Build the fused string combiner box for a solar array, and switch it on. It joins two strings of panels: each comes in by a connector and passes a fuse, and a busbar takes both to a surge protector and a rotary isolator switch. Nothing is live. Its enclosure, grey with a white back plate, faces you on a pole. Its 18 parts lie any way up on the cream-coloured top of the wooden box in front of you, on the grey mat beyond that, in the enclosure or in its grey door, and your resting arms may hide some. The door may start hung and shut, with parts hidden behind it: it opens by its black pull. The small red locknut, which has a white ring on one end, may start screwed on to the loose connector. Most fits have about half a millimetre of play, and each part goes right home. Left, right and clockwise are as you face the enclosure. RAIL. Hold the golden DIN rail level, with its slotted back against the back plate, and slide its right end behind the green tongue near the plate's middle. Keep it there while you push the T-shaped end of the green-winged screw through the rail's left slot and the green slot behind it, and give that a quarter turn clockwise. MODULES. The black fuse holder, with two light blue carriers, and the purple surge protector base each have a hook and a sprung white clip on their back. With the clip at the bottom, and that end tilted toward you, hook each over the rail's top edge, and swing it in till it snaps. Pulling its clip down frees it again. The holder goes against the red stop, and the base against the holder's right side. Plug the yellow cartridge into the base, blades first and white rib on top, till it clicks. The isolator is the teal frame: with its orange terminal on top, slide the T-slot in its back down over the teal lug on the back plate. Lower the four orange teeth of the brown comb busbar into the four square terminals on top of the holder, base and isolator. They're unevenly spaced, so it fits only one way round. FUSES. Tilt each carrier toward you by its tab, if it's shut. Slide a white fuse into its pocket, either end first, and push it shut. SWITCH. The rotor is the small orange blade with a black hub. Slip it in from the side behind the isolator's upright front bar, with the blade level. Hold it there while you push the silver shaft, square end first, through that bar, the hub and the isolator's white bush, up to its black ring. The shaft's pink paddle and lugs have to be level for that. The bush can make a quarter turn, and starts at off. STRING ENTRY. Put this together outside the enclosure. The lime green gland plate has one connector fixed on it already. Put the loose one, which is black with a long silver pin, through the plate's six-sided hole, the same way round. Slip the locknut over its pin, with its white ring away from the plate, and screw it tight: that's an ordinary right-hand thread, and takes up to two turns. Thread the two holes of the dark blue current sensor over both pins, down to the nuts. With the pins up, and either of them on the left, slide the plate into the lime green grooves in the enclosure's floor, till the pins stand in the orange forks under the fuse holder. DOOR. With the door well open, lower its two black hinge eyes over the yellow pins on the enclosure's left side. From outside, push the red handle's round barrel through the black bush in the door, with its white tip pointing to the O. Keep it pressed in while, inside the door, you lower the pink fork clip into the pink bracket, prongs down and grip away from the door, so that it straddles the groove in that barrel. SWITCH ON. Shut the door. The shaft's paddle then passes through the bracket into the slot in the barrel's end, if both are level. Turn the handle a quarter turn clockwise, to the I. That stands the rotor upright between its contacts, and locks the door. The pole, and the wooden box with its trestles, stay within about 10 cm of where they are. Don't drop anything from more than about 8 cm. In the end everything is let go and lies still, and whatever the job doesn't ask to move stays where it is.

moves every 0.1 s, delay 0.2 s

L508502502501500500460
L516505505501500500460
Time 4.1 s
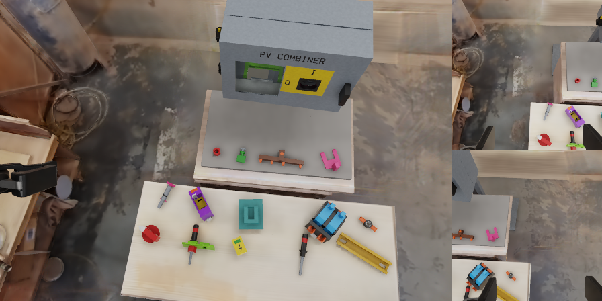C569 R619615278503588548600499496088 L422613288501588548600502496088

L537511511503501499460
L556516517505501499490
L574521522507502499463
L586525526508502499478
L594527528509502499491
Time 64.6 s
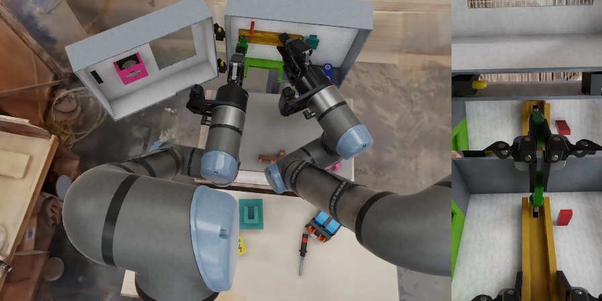C569 R527665386454499589501400500037 L503664379517500599501400500009

R503501501
R503501501
R503501501
R503500501 L501500500500498501491
R503500501 L502499501500496501491
R503500501 L502499502500496501491
R503501501 L503499504
R503501501 L502499503
R503501501 L502499503
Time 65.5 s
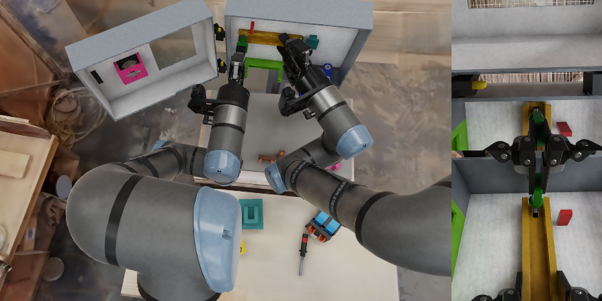C569 R527665386454499589501400500037 L503664380515501599501400500009

R503501501 L501499503
R503500501 L501500503
R503500501 L501500503
R503500501 L501500503
R503501501 L501500503
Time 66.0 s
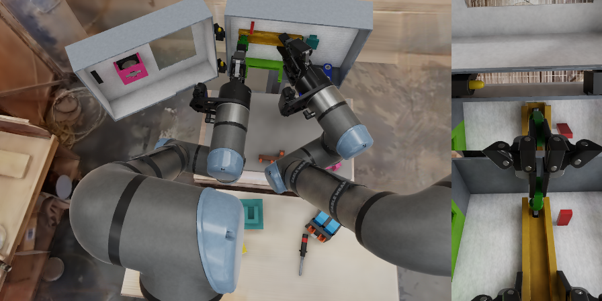C569 R527665386454499589501400500037 L503664381513501599502400500009

R503501501 L501500503
R503501501 L501500503
R503500501 L501500503
R503500501 L500500503
R503500501 L500500503
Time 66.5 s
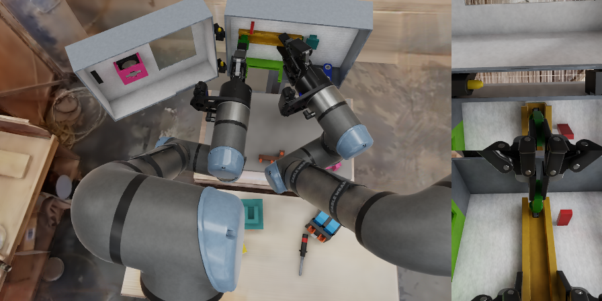C569 R527665386454499589501400500037 L504664382513501599502400500009

R503500501 L500500503
R503501501 L500500503
R503501501 L500500503
R503501501 L500500503
R503500501 L500500503
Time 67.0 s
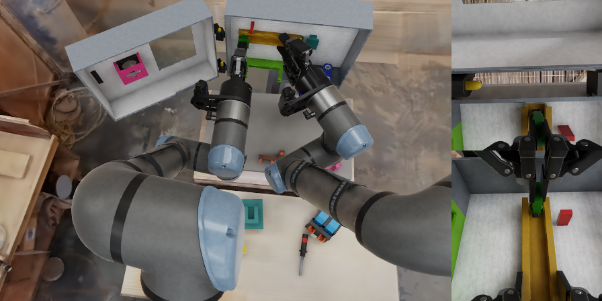C569 R527665386454499589501400500037 L504664383513501599502400500009

R503500501 L500500503
R503500501 L500500503
R503500501 L500500502
R503501501 L500500502
R503501501
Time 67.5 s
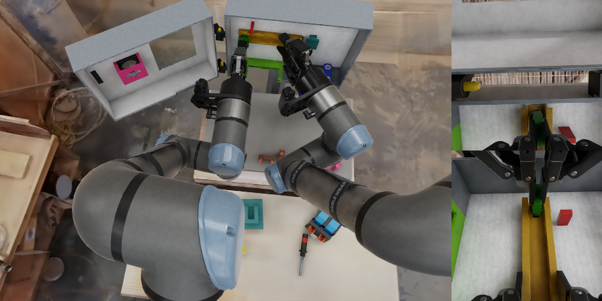C569 R527665386454499589501400500037 L504664384513501599502400500009

R503501501 L501500502
R503500501
R503500501
R503500501 L500500500
R503500501
R503500501 L500500499
R503501501 L499500498
R503500501 L499500497
R503501501 L499500496
R503500501 L499500496
R503500501 L499500497
R503500501 L499499498
R503500501 L499499498
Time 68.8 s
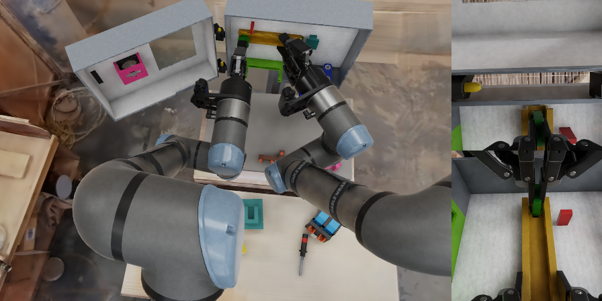C569 R527665386454499589501400500037 L504664384513501599502400500009

R503500501
R503500501
R503500501 L500498498
R503500501 L500497498
R503500501 L500497497
R503500501 L500496497
R503500501 L500496497
R503500501 L500496498
R503500501 L500497498
R503500501 L500497498
R503500501 L500497498
R503500501 L500497499
R503500501 L500497499
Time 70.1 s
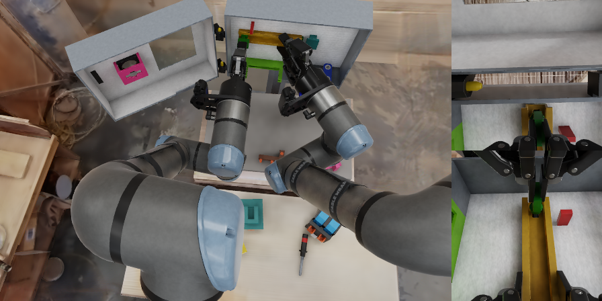C569 R527665386454499589501400500037 L504664383513501599502400501009

R503501501 L500498500
R503501501
R503501501
R503501501
R503501501
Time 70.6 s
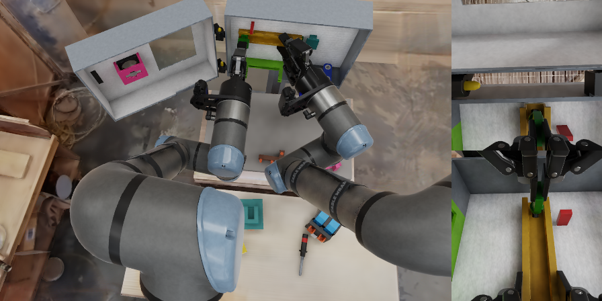C569 R527665386454499589501400500037 L504664382513501599502400501009

R503501501 L501500502
R503501501 L501500503
R503501501 L501500503
R503501501 L500500500
R503501501
R503501501
R503501501
R503501501
R503501501 L500501499
R503501501
R503501501 L500503499
R503501501 L500503499
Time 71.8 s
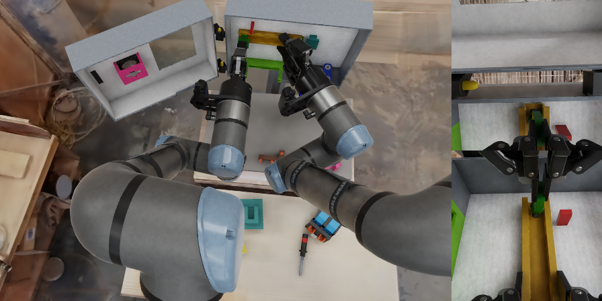C569 R527665386454499589501400500037 L504663382513500599502400500009

R503501501 L500503499
R503501501 L500504499
R503501501 L500504499
R503501501 L500503500
R503501501 L501503500
R503501501 L501503501
R503501501 L501503501
R503501501 L500502501
R503501501 L500502501
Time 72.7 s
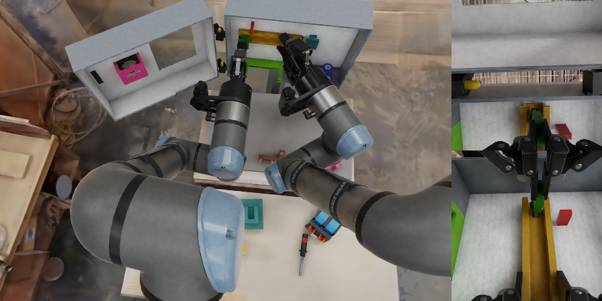C569 R527665386454499589501400500037 L504664382513500599502400500009

R503501501
R503501501
R503501501
R503501501 L500500501
R503501501 L500500502
R503501501 L500500502
R503501501 L500500503
R503501501 L500500503
R503501501 L500500504
R503501501 L500499504
R503501501 L501499504
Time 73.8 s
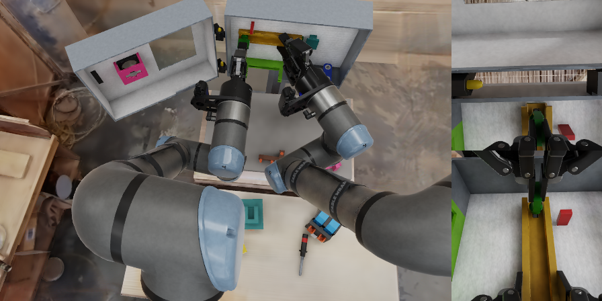C569 R527665386454499589501400500037 L504664382513501599502400500009

R503501501 L501499503
R503501501 L501499503
R503501501 L500499503
R503501501 L500499503
R503501501 L500499502
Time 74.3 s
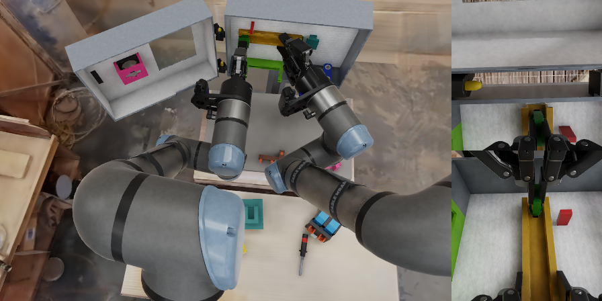C569 R527665386454499589501400500037 L504664383513501599502400500009

R503501501 L500499502
R503501501
R503501501
R503501501
R503501501
R503501501
R503501501
R503501501
R503501501
R503501501
R503501501
R503501501 L500499501
R503501501 L500499502
R503501501 L500499502
R503501501 L500500500
R503501501
R503501501 L500500499
R503501501 L500500498
R503501501
R503501501 L499500498500500502491
R503501501 L499500498501500504491
R503501501 L499499499502500511491
R503501501 L500499499503500519491
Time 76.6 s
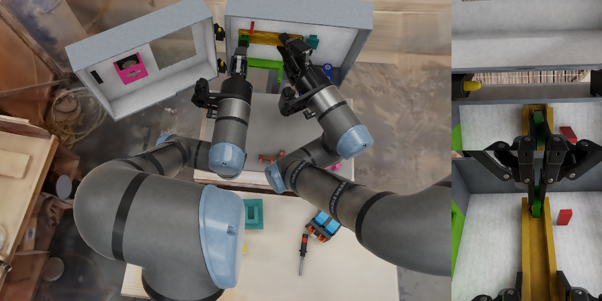C569 R527665386454499589501400500037 L504664384514501599502400500009

R503501501 L500499500505500530491
R503501501 L500499500507500539491
R503501501 L500499500508500547491
R503501501 L500499500509500553491
R503501501 L500499499510500557491
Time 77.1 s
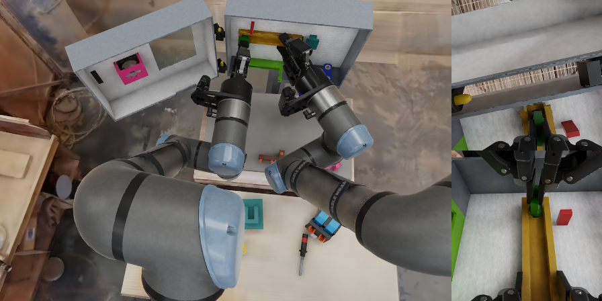C569 R527665386454499589501400500037 L504664384514500599529404496009

R503501501 L500499499511500560491
R503501501 L500499499511500561491
R503501501 L500499499511500561491
R503501501 L501499499510500558491
R503501501 L501499499510500555491
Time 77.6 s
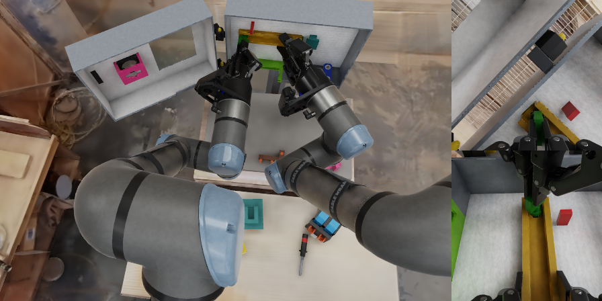C569 R527665386454499589501400500037 L504664384514500599575434489009

R503501501 L501499499509500549491
R503501501 L501499499508500543491
R503501501 L501499499506500535491
R503501501 L502499499505500528491
R503501501 L502499499504501521491
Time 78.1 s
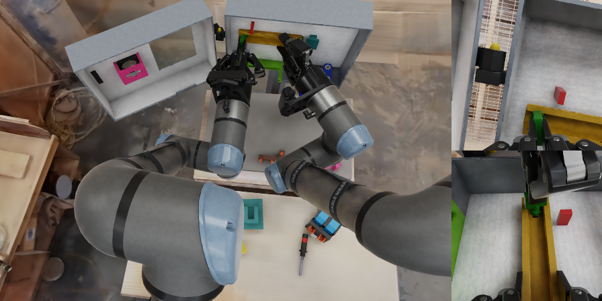C569 R527665386454499589501400500037 L504664384514499599598488486009

R503501501 L501499499503501515491
R503501501 L501499499502501510491
R503501501 L501500499501500506491
R503501501 L501500499501500503491
R503501501
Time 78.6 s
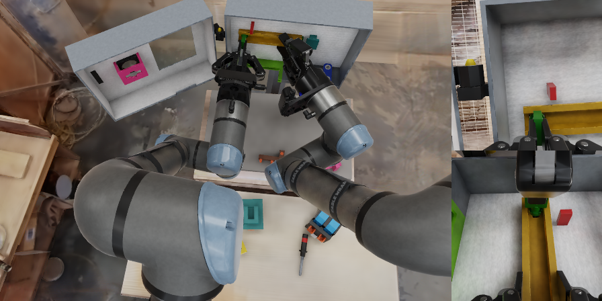C569 R527665386454499589501400500037 L504664384515499599599506485009

R503501501
R503501501 L500500500
R503501501
R503501501 L500500501
R503501501 L501500502
R503501501 L501499503
R503501501 L501499503
R503501501 L501499503
R503501501 L500499502
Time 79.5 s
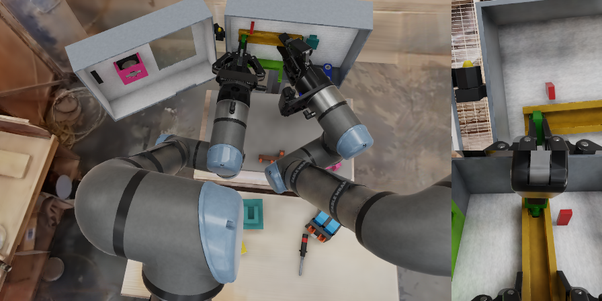C569 R527665386454499589501400500037 L504664384515498599599508486009

R503501501 L500500502
R503501501 L500500502
R503501500500500500514 L500500502499500500514
R503501500500500500510 L500500502499500500510
R503501500500500500510 L500500502499500500510
R503501500500500500510 L500500502499500500510
R500500500500500500510 L500500500500500500506
R500500500 L500500500
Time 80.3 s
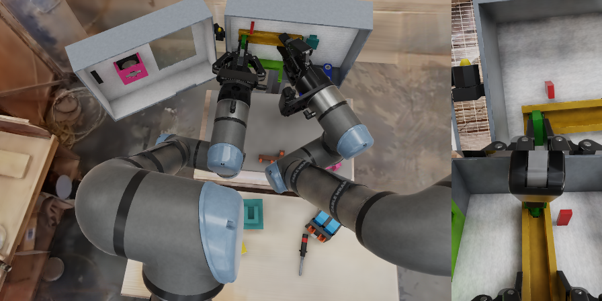C569 R528665386454499589501400500050 L505665384515499599599508485020

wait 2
R502500495
R505500490
R512501475
R518500462
R525499452502500495500 L499500495
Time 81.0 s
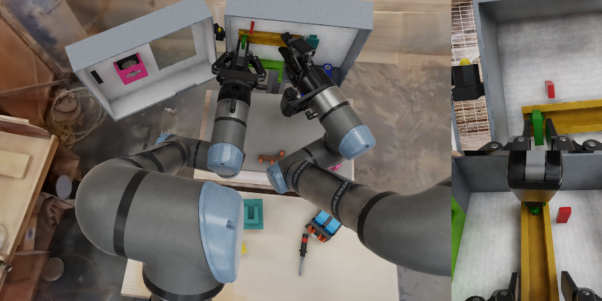C569 R528665385454499589501400500047 L505665384515499599599509485019

R530498445504499490500 L498500490
R534494443509498478500 L496500476
R538491443514497468500 L494500463
R541488445518497458500 L495501450498500501500
R542486446521496452500 L497503441496501501500
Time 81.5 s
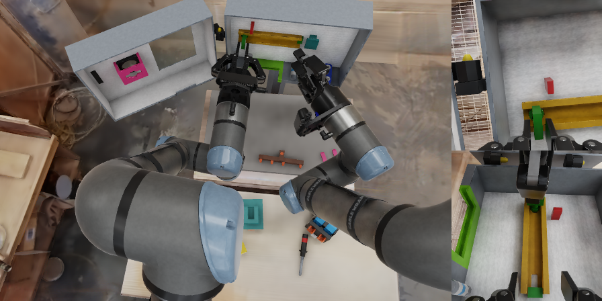C569 R537664370453500588490401495047 L504666381515499599599509485019

R543485447522496447500 L510514434489503505540
R544484447523495445500 L522525430482505508540
R544484447523495444500 L535535428475508511540
R544484447523495444500 L544543426470509513540
R543484448523495444500 L549548425467510514540
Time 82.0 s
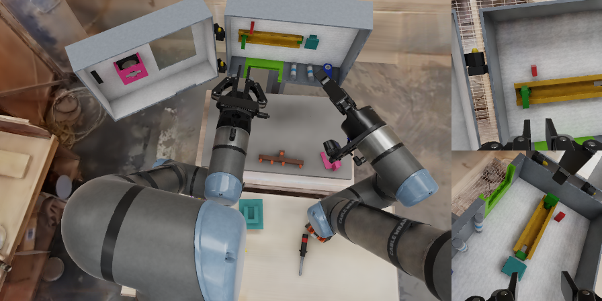C569 R549660355451504587448418475047 L506669365517507598598510482024

R542485449524495444500 L551550424466510515540
R540486451525494444500 L552552423465510515530
R538487454525493445500 L552552422464511516529
R534488457526492445500 L552552422464511516522
R530489461526491446500 L552552422464511516509
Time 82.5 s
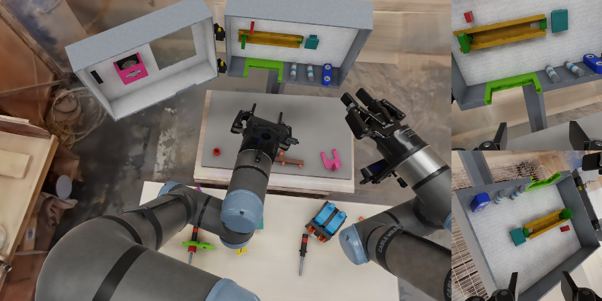C569 R562655340451511586416469456047 L521683344523542588594515468072

R526490465527489447500 L552552421464511516500
R522491468528487447500 L552551421464511516500
R519492471528485448500 L553549422465510516500
R516493474528484448500 L553549422465510516500
R514493476528484449500 L553548422465510515500
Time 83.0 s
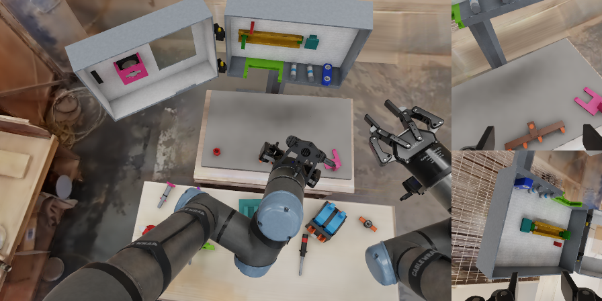C569 R571651329449514585421530447047 L538700321522575562587514452088

R513494477529483449500 L552548422464511515500
R512494478529483449500 L550548424465510515500
R512494478529483449500 L549547426466510515500
R512494478529483448500 L540538438472508512500
R512494478528482448500 L532530450478507510500
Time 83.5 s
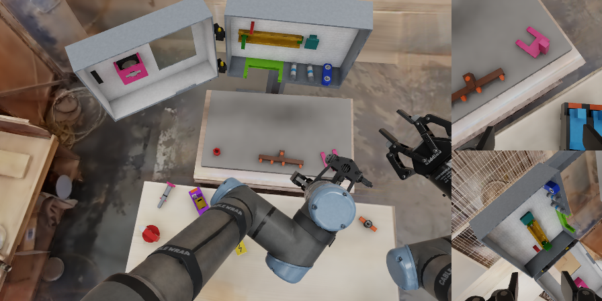C569 R576649322443517580459579454047 L554715299515595528579506439088

R512494478528482448500 L520520466485505507500
R512495478528482449500 L512512479491503504500
R513495478528482449500 L506506489495501502500
R513495478529482449500 L503503494
R513495478529482449500 L501501497
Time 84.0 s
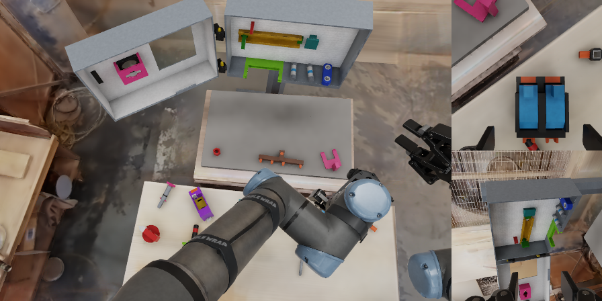C569 R580647316440525576515597480047 L563723286507600506575499433088

R513495478529483449500
R513495478528483449500
R513495478528483449500
R513495479528483448500
R513495479528483448500
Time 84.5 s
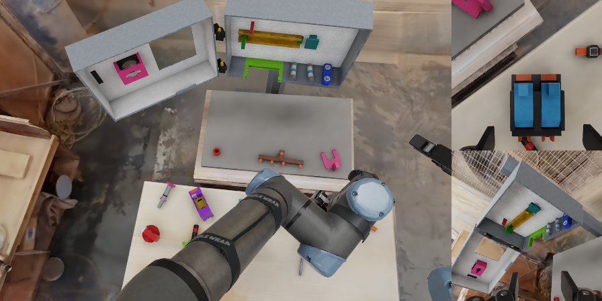C569 R584645309442533574562577515047 L564724285506600505575498434088

R513495479528483449500
R512495480527483450500
R510496483522486459500
R508497486518488467500
R505499491512492478500
